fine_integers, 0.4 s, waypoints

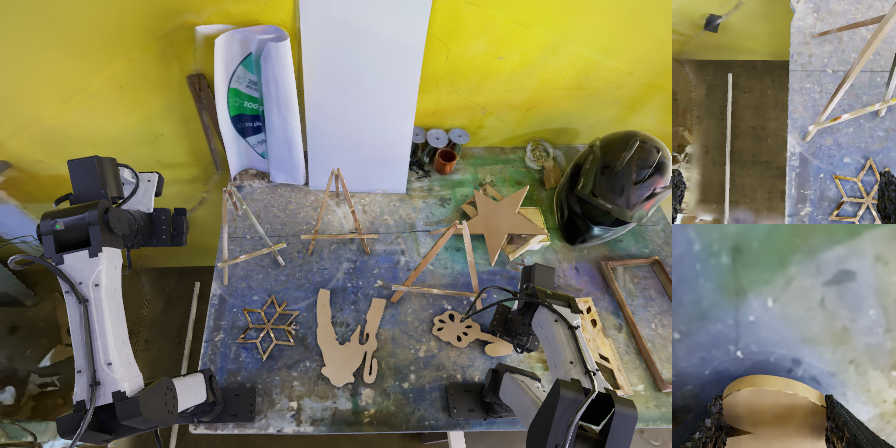R 137 -361 22, 5 -5 -100, -51 -86 2, 48. L 276 358 312, 50 1 -87, 0 -100 -1, 94. Camera -101 25 955, 51 0 -86, -2 -100 -1
13749,-36063,2209,29910,-8246,992,4827,27586,35774,31175,-30269,-17,-8085,9400

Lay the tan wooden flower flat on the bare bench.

12397,-35162,1431,30313,-8273,28,3446,27583,35772,31181,-30269,-15,-8087,9400
